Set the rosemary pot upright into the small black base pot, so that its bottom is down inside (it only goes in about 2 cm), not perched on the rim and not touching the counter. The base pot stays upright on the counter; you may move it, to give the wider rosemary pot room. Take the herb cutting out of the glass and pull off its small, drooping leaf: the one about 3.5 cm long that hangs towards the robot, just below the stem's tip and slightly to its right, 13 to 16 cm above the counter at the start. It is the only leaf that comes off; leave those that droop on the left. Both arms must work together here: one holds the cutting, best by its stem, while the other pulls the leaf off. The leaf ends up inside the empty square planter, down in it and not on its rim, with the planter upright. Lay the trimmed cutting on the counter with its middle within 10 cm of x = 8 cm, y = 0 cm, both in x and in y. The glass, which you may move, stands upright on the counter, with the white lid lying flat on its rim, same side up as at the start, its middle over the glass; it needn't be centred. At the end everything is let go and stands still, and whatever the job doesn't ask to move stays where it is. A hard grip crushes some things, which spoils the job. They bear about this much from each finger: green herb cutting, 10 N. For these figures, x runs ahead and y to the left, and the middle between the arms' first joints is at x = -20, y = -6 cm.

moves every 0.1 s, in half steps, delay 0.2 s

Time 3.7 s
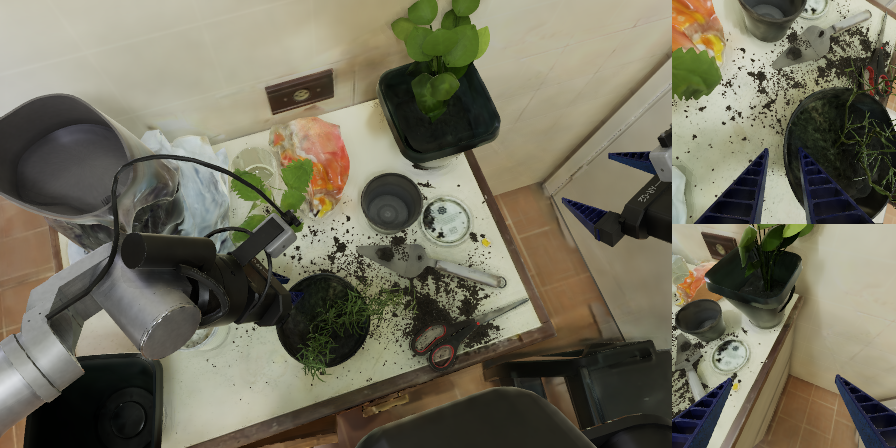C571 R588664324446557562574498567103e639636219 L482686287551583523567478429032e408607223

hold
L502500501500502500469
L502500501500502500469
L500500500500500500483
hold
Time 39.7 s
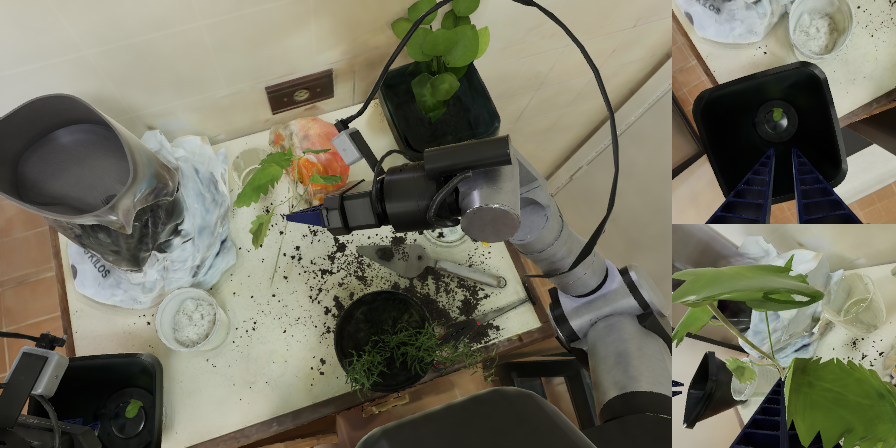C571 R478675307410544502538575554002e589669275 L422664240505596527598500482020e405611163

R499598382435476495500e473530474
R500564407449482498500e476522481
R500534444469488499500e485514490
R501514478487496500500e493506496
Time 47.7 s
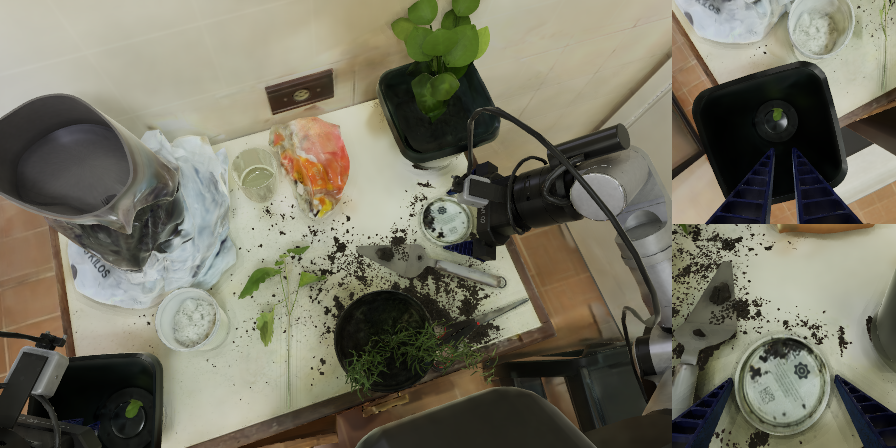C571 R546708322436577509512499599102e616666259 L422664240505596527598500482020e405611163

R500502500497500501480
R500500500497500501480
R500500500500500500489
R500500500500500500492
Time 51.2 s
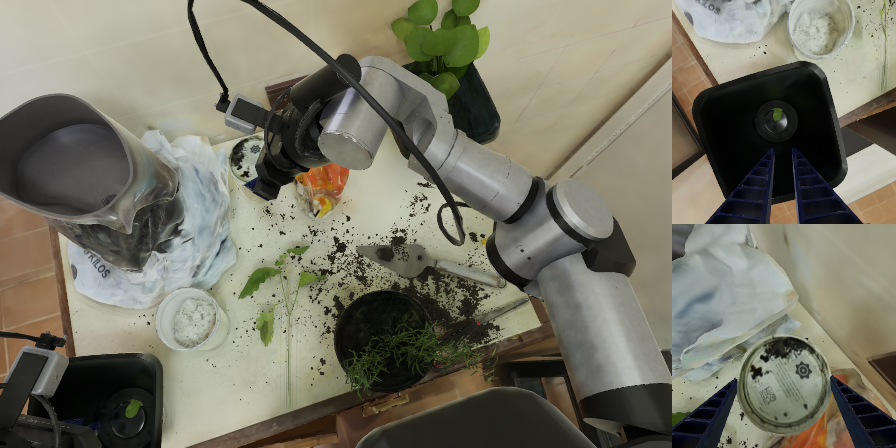C571 R464681338438577519529500596090e559638292 L422664240505596527598500482020e405611163

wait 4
R496508500
R493516501
R493518501
R497518501
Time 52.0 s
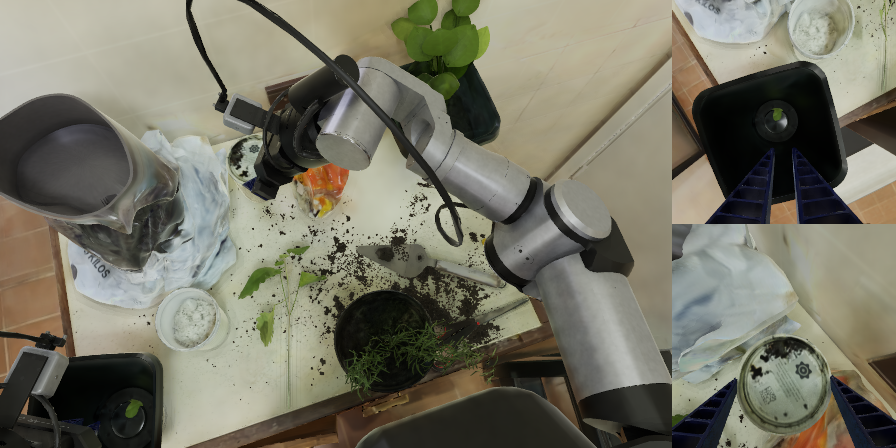C571 R463682338438576519529500596090e558638292 L422664240505596527598500482020e405611163

R497516501
R497514501
R496514498
R496514498
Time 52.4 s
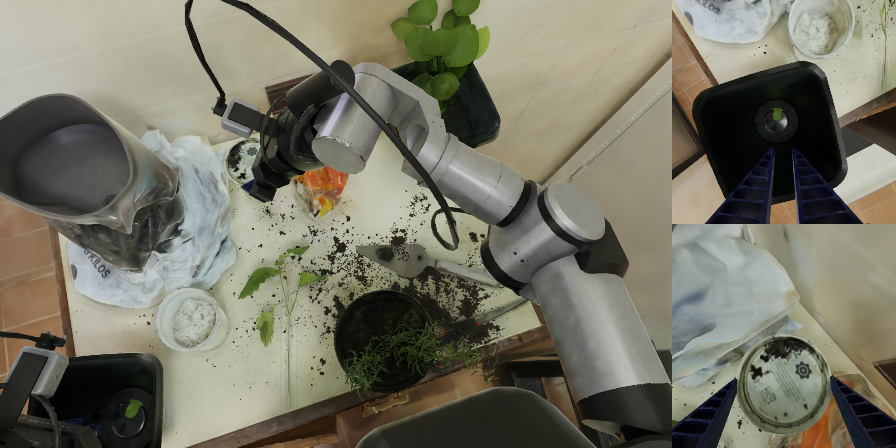C571 R462684338438576519529500596090e557639292 L422664240505596527598500482020e405611163

R498512499
R500508500
R500506500
R500504500
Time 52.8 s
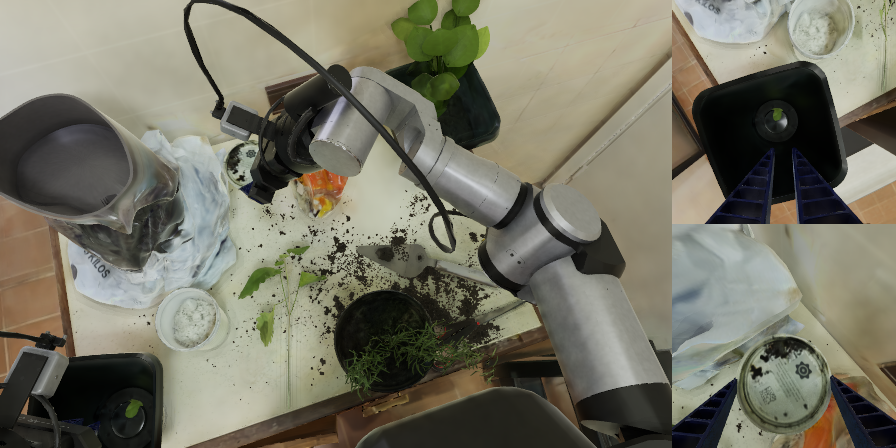C571 R461686338438576519529500596090e557640292 L422664240505596527598500482020e405611163

R502504501
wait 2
R500500500500500500514
R500500500500500500513
R500500500500500500509
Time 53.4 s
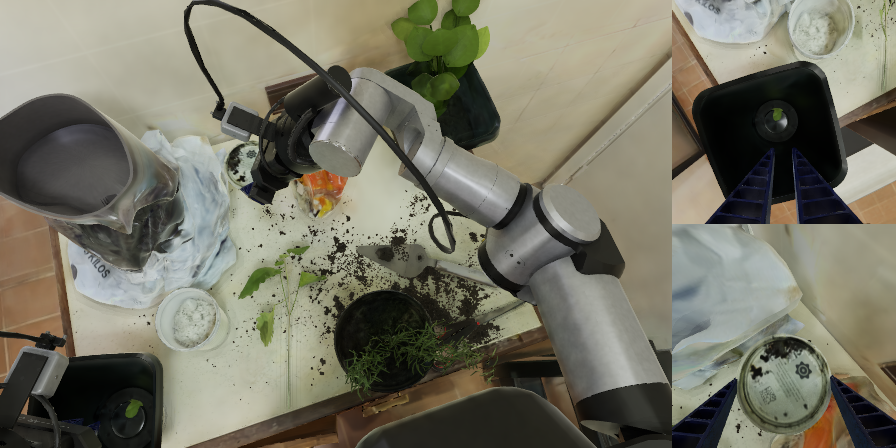C571 R461686338438576519529500596092e557640292 L422664240505596527598500482020e405611163

hold
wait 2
R527466492
R557432483
R566412483
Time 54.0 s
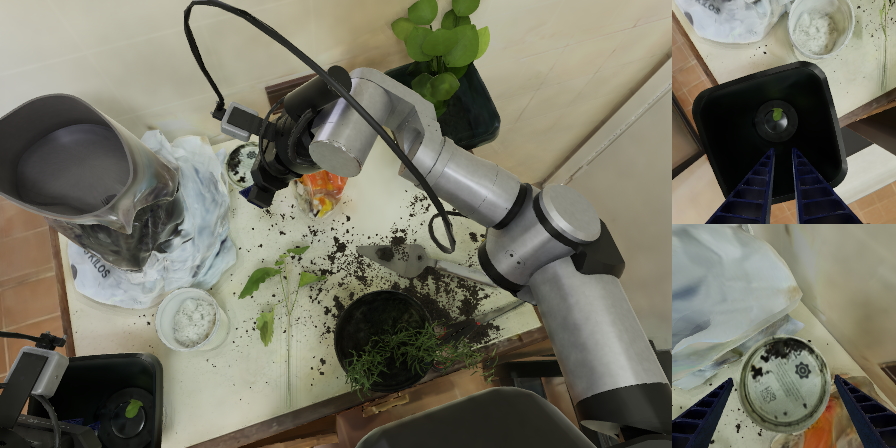C571 R462686338439577519529500596102e558639292 L422664240505596527598500482020e405611163

R561414478
R535448489
R508482498
hold
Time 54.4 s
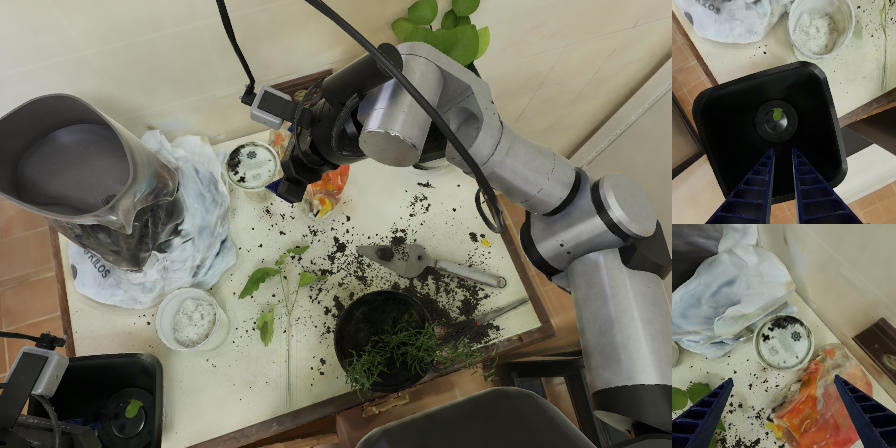C571 R475671334439577519529500596102e569635294 L422664240505596527598500482020e405611163

hold
hold
hold
hold
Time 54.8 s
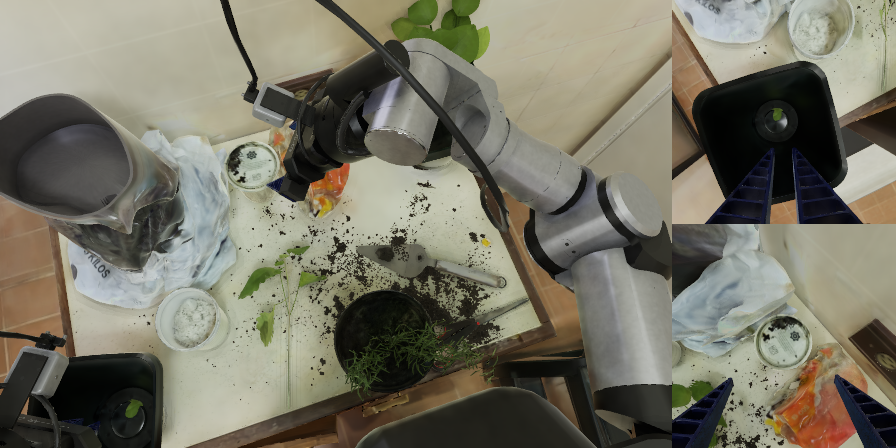C571 R475669334438576519529500596102e570634294 L422664240505596527598500482020e405611163

hold
hold
hold
hold
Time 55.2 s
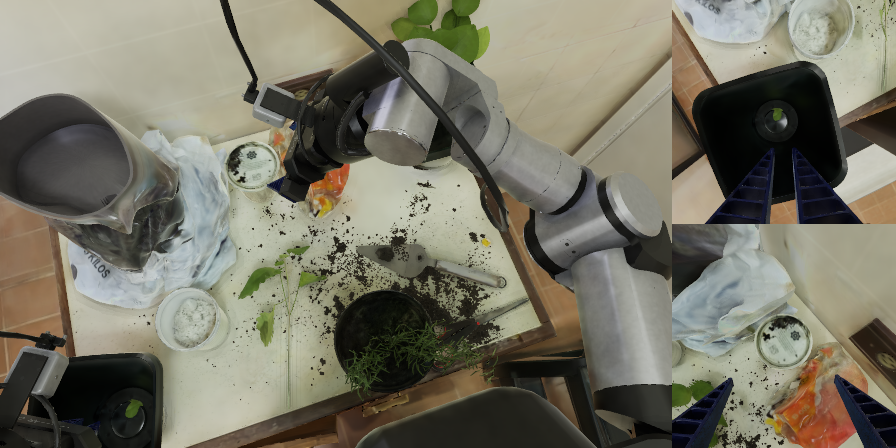C571 R475669334438577519529500596102e570634294 L422664240505596527598500482020e405611163

hold
hold
hold
hold
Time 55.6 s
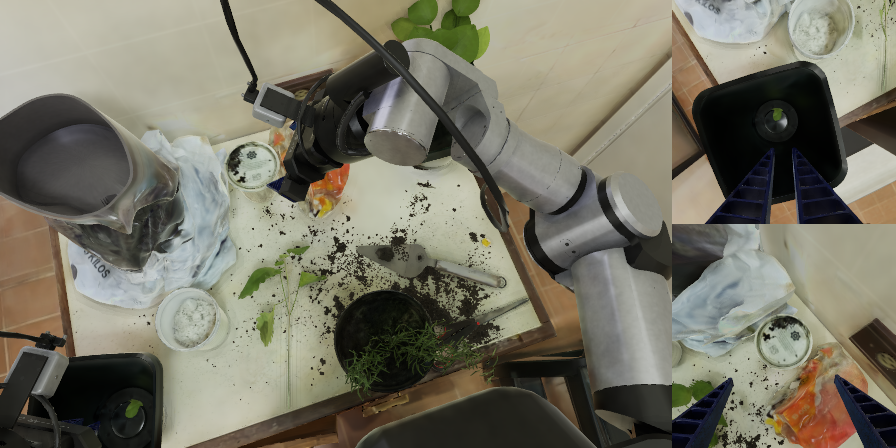C571 R475669334438577519529500596102e570634294 L422664240505596527598500482020e405611163

hold
hold
hold
hold
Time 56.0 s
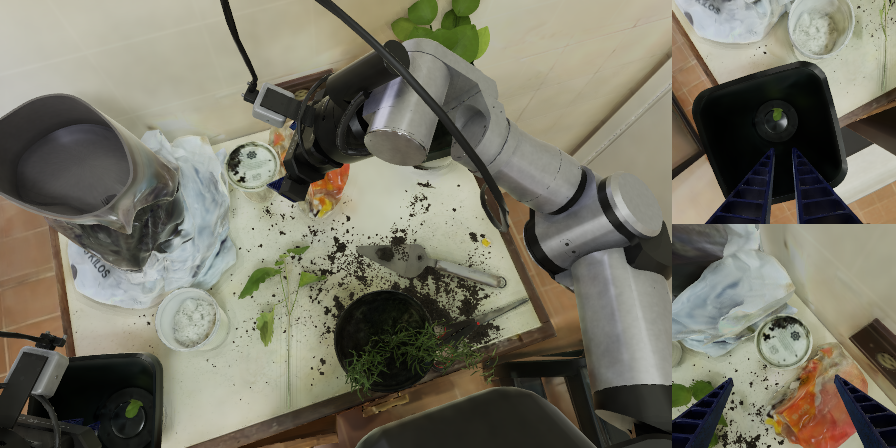C571 R475669334438576519529500596102e570634294 L422664240505596527598500482020e405611163

done
